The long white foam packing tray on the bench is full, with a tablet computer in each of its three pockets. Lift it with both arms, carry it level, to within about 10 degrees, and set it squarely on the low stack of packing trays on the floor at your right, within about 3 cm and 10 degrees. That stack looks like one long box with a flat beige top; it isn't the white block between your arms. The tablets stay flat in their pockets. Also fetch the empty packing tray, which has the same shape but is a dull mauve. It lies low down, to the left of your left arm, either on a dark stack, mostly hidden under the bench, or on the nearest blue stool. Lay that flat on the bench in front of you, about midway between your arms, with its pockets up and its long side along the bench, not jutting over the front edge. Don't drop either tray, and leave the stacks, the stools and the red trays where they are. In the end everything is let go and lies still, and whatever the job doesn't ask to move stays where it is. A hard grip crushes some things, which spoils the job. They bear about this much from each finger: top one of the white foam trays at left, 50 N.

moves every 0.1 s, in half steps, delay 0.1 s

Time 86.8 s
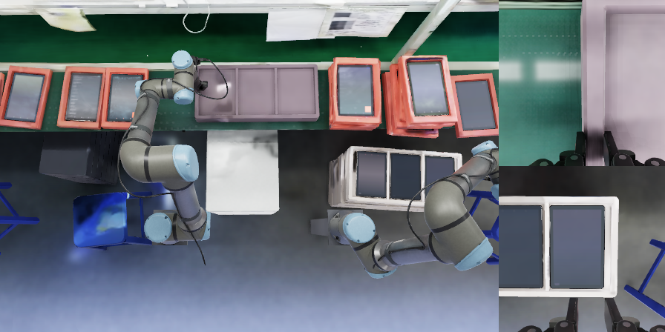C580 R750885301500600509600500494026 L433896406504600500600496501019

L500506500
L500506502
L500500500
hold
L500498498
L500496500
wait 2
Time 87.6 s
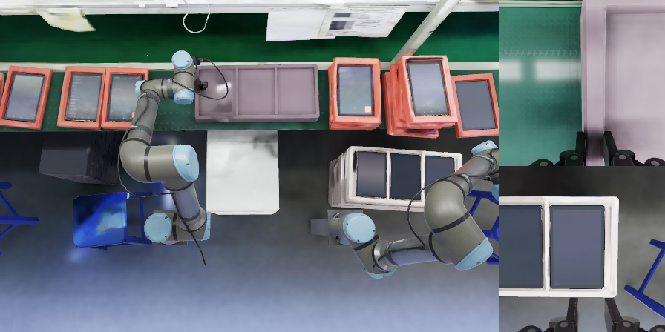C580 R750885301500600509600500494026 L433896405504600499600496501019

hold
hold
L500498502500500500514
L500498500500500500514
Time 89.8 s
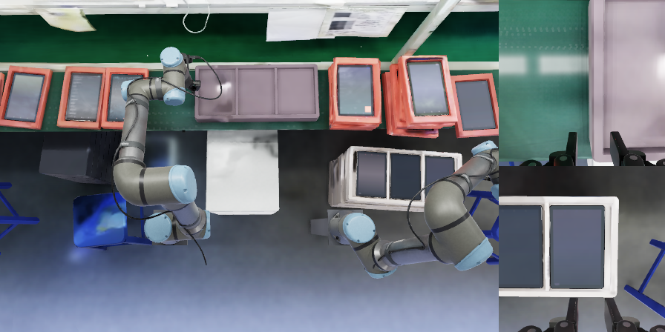C580 R750885301500600509600500494026 L428868394504600499600496501032

L483438463
L490470483
L496484493
hold
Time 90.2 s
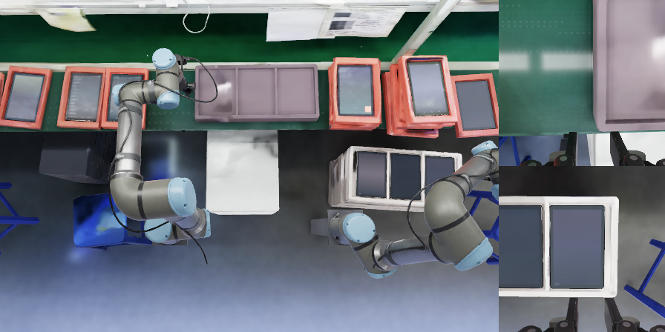C580 R750885301500600509600500494026 L426858388504600499600496501032

hold
hold
hold
hold
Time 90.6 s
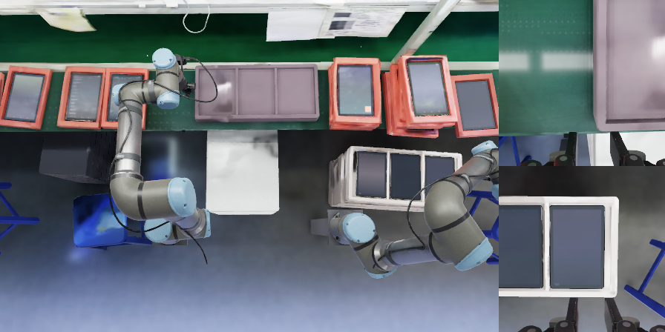C580 R750885301500600509600500494026 L426858388504600499600496501032

hold
hold
hold
hold
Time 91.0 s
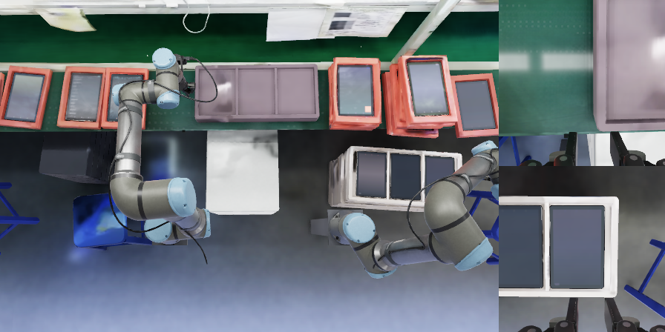C580 R750885301500600509600500494026 L426858388504600499600496501032

hold
hold
hold
hold
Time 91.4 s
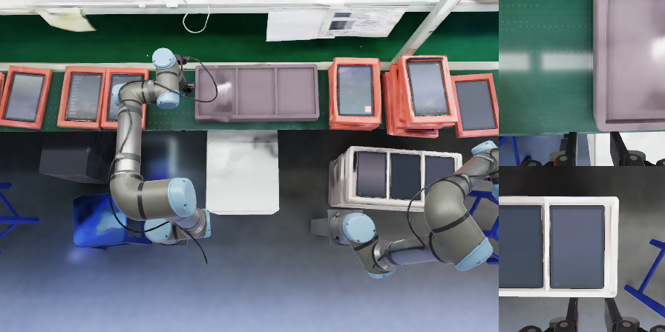C580 R750885301500600509600500494026 L426858388504600499600496501032

done
